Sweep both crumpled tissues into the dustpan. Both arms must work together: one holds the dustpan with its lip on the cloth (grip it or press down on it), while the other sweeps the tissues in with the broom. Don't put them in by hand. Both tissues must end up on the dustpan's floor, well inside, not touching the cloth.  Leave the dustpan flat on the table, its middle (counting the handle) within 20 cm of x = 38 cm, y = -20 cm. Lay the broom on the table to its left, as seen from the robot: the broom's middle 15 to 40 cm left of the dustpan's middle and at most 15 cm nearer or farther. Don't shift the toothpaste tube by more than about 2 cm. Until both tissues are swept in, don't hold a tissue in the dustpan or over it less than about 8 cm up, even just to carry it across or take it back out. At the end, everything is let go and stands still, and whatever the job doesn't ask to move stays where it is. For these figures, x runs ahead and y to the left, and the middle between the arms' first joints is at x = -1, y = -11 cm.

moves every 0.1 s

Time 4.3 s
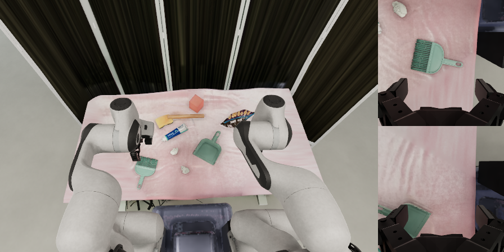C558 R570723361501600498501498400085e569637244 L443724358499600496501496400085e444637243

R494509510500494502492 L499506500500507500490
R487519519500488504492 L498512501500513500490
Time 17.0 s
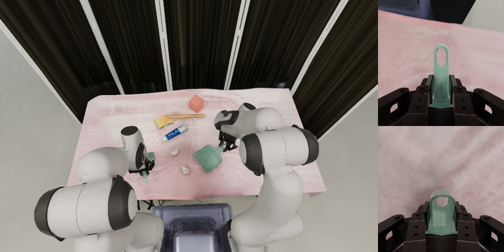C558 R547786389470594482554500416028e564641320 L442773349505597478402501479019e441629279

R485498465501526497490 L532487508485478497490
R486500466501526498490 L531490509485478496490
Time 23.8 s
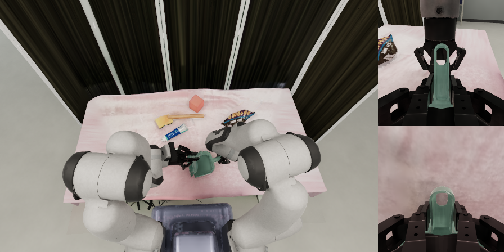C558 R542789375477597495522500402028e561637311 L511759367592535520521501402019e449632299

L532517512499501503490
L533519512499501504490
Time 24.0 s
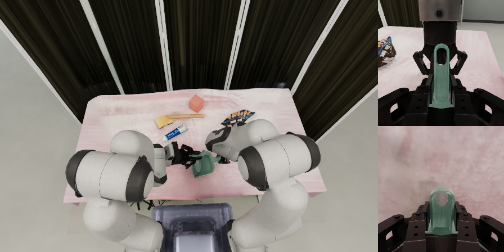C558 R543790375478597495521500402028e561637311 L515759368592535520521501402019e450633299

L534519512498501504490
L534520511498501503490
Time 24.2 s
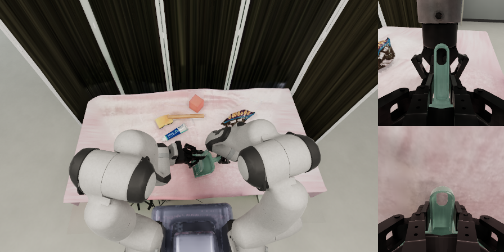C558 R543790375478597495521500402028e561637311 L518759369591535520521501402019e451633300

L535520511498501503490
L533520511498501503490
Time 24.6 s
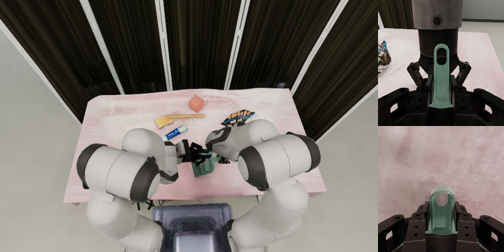C558 R543790375478597495521500402028e561637311 L527759370592535519520502402019e454634302

R499494503 L511497510497500503490
R496489507499500505490 L495486512498500503490
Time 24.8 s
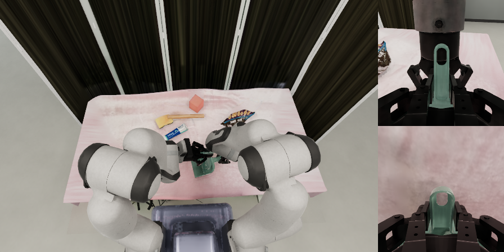C558 R543789375478597495521500402028e561637311 L528758372591535519521501402019e454634302

R493484512498500509490 L483478513
R491482513498500511490 L478476511
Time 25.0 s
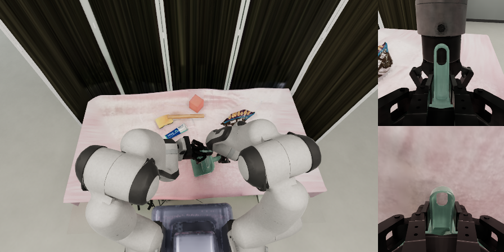C558 R542788376476597494521500402028e561636311 L526755373591536519520500402019e453633300

R489483518499500511490 L467481513
R487486521499500510490 L459490512499500502490
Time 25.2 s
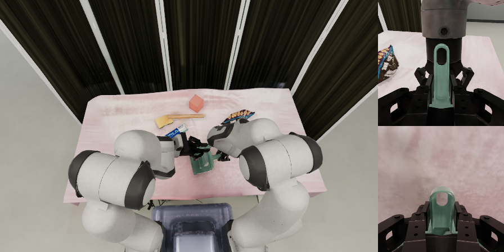C558 R541787378473596494521500402028e562636311 L522751376591536520521501402019e451632296

R485490520499500508490 L459498509
R483493522499499507490 L457502509
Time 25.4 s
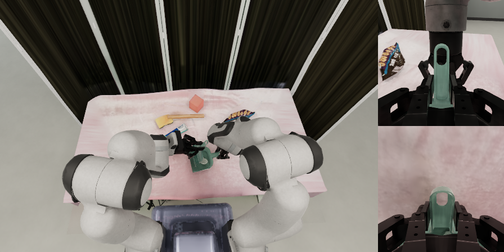C558 R540785381471595494521501402028e562636311 L515750378591537520521501402019e449631295

R483497523499499506490 L456504509
R483500522499500505490 L460504509
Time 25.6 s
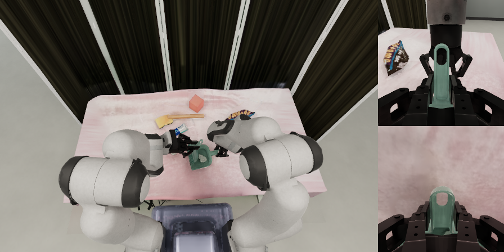C558 R539784383470595495521501402028e562636311 L510750378591537520521501402019e447631295

R482503523498500505490 L459503510
R480505524497500505490 L458504511
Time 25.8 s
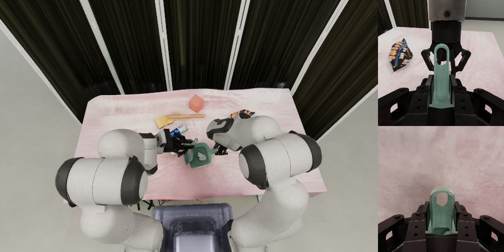C558 R537783386469595495521502402028e561637312 L502750380591537521522501402019e445631295

R480506523497500505490 L462504511
R479507525498500504490 L460506514498501501490
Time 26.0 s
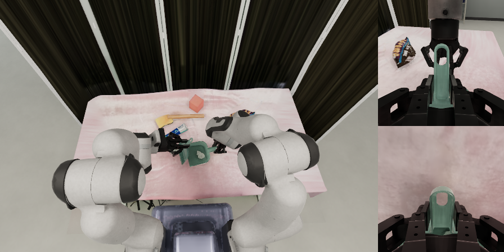C558 R536783388468595495522502402028e561638314 L496749381591537521522501402019e444631296

R479507525498500503490 L458508516
R480507523498500503490 L462509516
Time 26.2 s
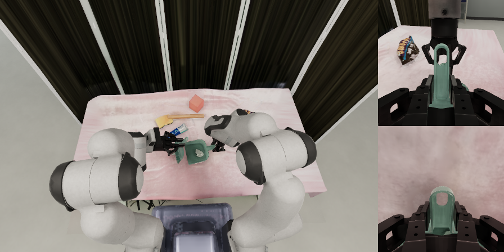C558 R534783391468595495521502402028e560639316 L492749382590537522523502403019e443631296

R481509520498500500490 L467518516
R484511517498500498490 L473526514497502501490
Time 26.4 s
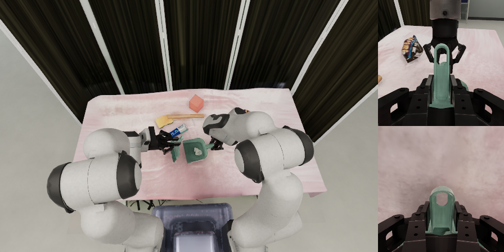C558 R532784394468595495521502402028e559640318 L485748383590536523524502403019e442632296

R486512514498500497490 L479532512497503501490
R489513513499500496490 L482534511498503501490
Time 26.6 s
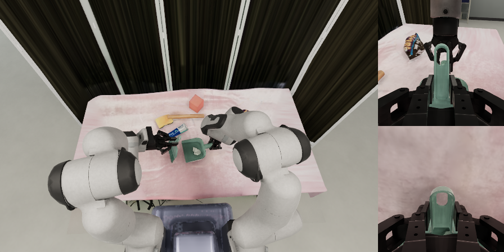C558 R530785394470595495521501402028e558641319 L482750384590537523525501403019e441632299

R492512513499500497490 L485532510499504501490
R494511511 L488530509499504501490
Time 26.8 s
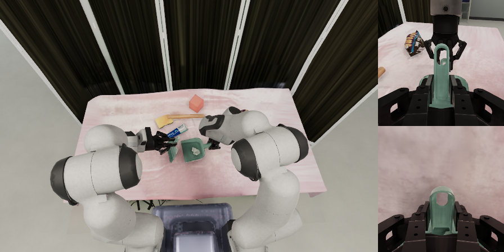C558 R529786395471596495521501402028e557642320 L481753385590536523525500403019e441633302

R496510510499500498490 L491528507499504501490
R498510509 L493527506499504501490
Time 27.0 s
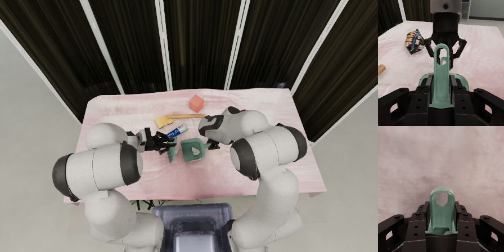C558 R529787396472596495521501402028e557642321 L480755385590537523524500403019e441634304

R498510509 L494526506499504501490
R497510508 L494525506500503501490
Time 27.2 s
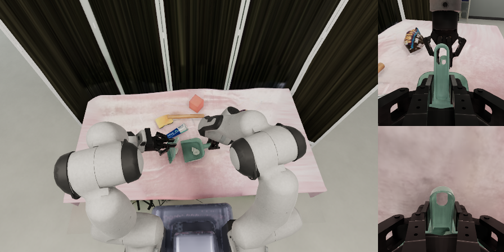C558 R529787396472596495520501402028e557642321 L480756385590537522524500403019e441634306

R497510508500499499490 L493525506500503501490
R497509508500499496490 L494522506
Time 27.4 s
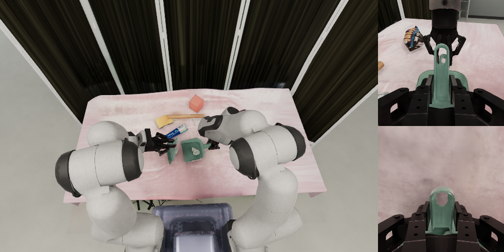C558 R529788396473596495521501402028e556643322 L480758385590537522524500403019e441635307

R497508508501499493490 L494519506
R496506507500500494490 L495517506
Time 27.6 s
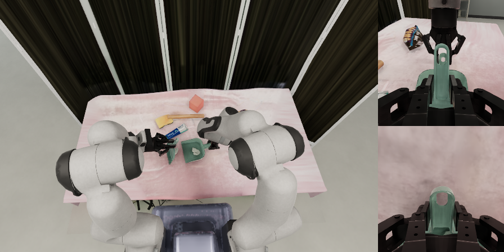C558 R529788396476597496521501402028e556643322 L479758385590537522524500403019e441635308

R496506506500500497490 L495516506
R497505505 L496515506
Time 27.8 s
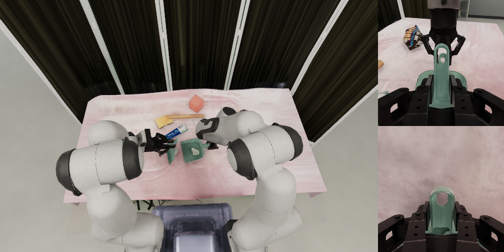C558 R528788396478597496521501402028e555643321 L479758385590537522524500403019e441635308

R500506506 L496515506
R501506506 L496516505
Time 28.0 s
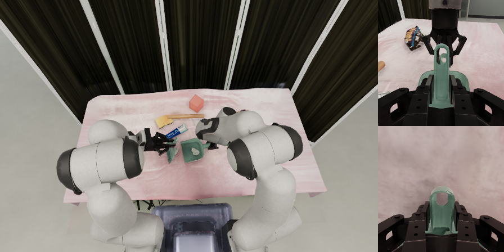C558 R529788396478597496521501402028e555643322 L479759386590537522523501403019e441636309

R500505505 L497515502
R498504505 L499512499
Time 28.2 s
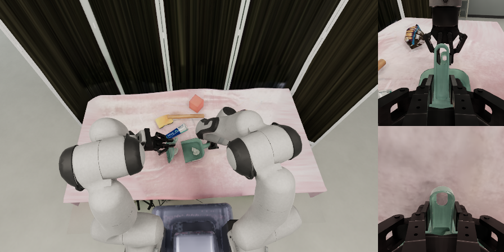C558 R529789397478597496521501402028e555644322 L478761387590537521522501403019e441637312

R497502503 L500507497
R498501501 L501502497
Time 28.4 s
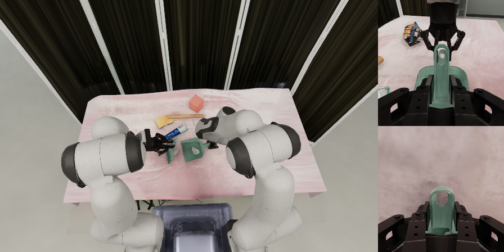C558 R529790398478598496521501402028e554644323 L478763387591537520522500402019e441638314

L501497498
L501496498
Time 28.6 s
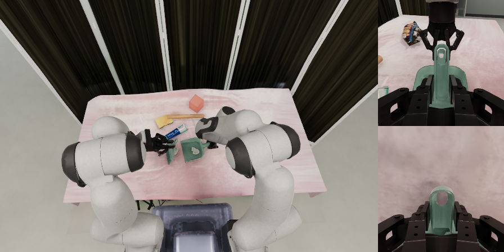C558 R529790398478598496521501402028e554644323 L478763387591538520521500402019e441638314

R499499498 L501495499
R499499498 L501495499
R499499498 L501496499
L501496499
L501496499
L501496499
L501496498
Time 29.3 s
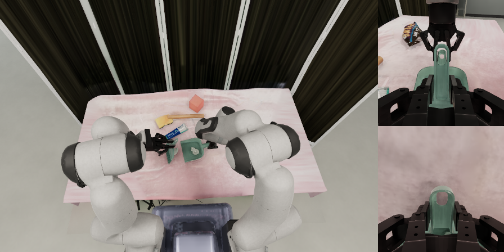C558 R528790398478598496521500402028e554644323 L478763387591537520521500402019e441638314

L500497498
L500499497
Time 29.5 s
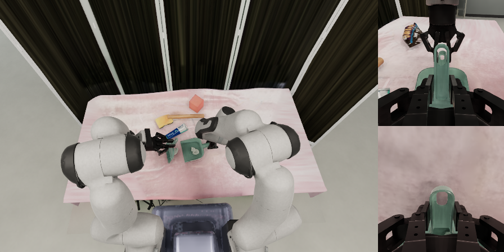C558 R528790398478597496521500402028e554644323 L478762387591537520521501402019e441638313

L500500497
L500501497
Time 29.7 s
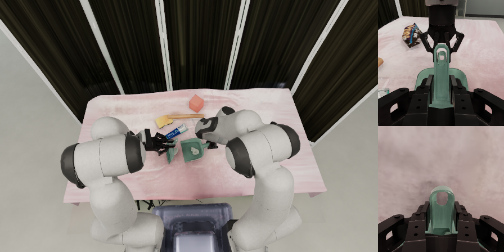C558 R528790398478597496521500402028e554644323 L478762387591537520521501402019e441638313

L500501498
hold
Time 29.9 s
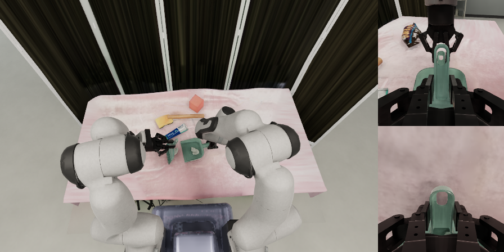C558 R528790398478597496521500402028e554644323 L478762386591537520521500402019e441638313

hold
hold
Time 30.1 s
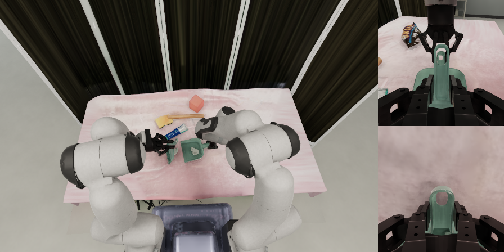C558 R528790398478597495521500402028e554644323 L478762386591537520521500402019e441637313

hold
hold
hold
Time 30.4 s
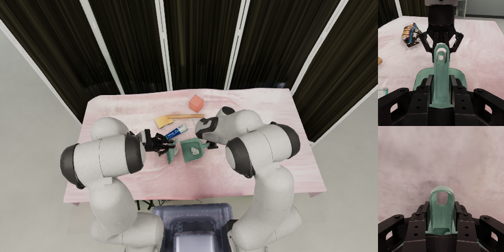C558 R528790398478597495521500402028e554644323 L478762386591537520521500402019e441637313

R501499500500500499490 L506502503
R501499500501500498490 L514504504
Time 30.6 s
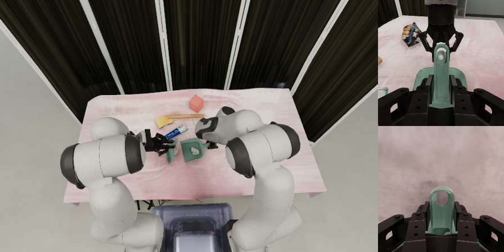C558 R528790398478598495521500402028e554644323 L479762386591538519521500402019e442637313

L522505507
L527507510
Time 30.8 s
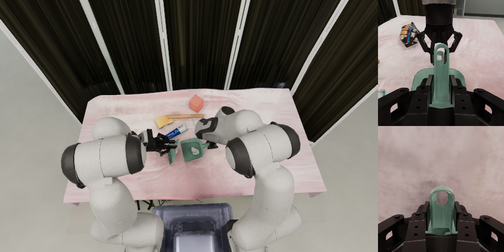C558 R528790398479598495521500402028e554644323 L481763386591538519520500402019e442637313

L530506512
L531506512
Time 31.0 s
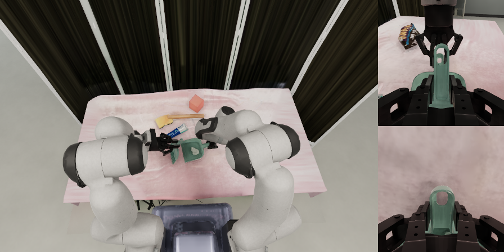C558 R528790398479598495521500402028e554644323 L485763387591538519520500402019e443637313

L532506512
L532506513
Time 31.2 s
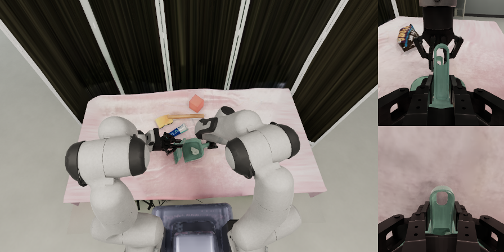C558 R528790398479598495521500402028e554644323 L490763387591538519520500402019e445638313

L532505514
L531504514
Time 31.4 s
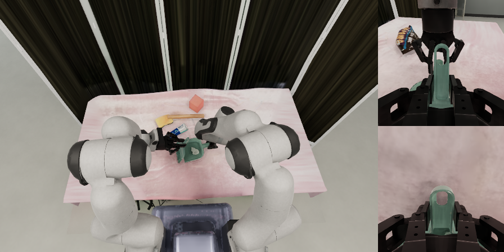C558 R528790398480598496521500402028e554644323 L494762388591538519520500402019e446638313

L531505514
L532505514
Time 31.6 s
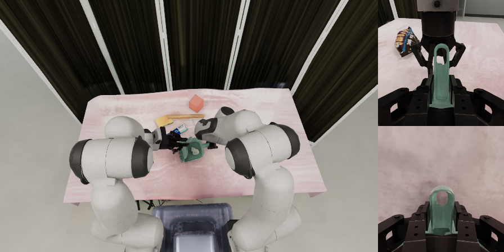C558 R528790398480598496521500402028e554644323 L498762389591538519520500402019e447638313

L532506514
L533507514
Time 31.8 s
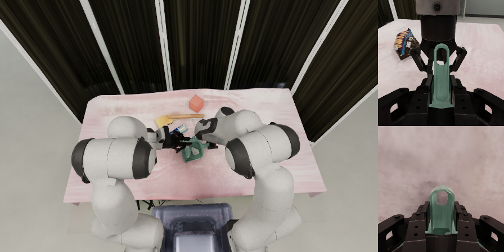C558 R528790398480598496521500402028e554644323 L502761390591538519521500402019e448638313

L533509514
L534510514
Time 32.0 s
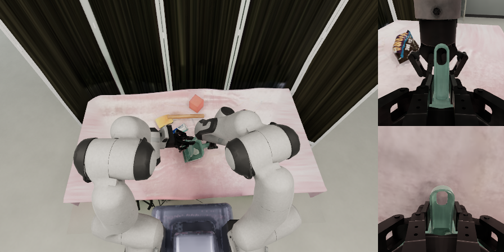C558 R528790398480598496521500402028e554644323 L506760391590538519521501402019e450638313

L532511514
L530513514
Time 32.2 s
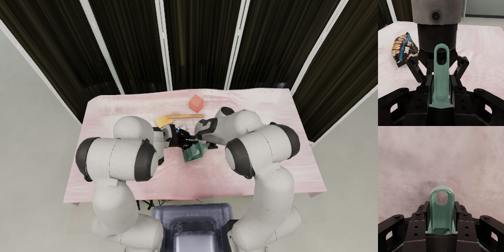C558 R528790398480598496521501402028e554644323 L510760391590538519521501402019e451638313

L518502513
L507491511
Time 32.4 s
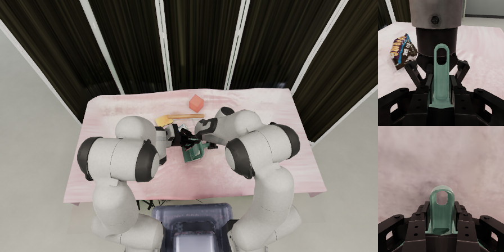C558 R528790398480598496521501402028e554644323 L512759392591538519520500402019e451638312

L489484509499500503490
L475479504498500507490
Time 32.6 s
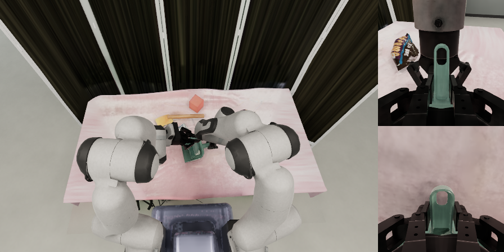C558 R528790398480598496521501402028e554644323 L511758393590540518520500402019e451637311

L474480502499500507490
L466487499499500512490
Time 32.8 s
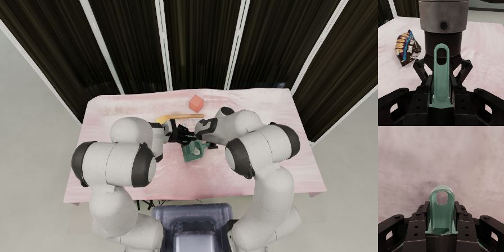C558 R528790398480598496521501402028e554644323 L506754394588545518520500402019e449635307

L460498493498501517490
L470503491497501514490
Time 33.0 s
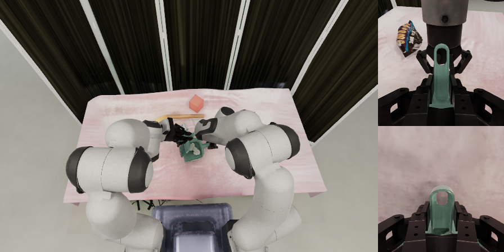C558 R528790398480598496521501402028e554644323 L501754393583553517520501402019e448634303

L468508491497501515490
R500501500 L465513490497502517490
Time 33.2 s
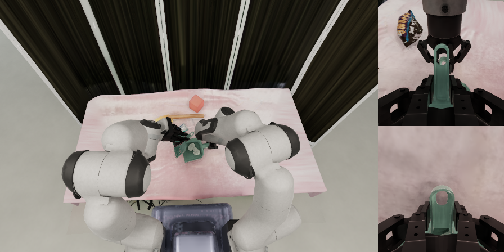C558 R528790398480598496521501402028e554644323 L496755392578560516520501402019e447633300

L471513491497502514490
L468514492497501515490
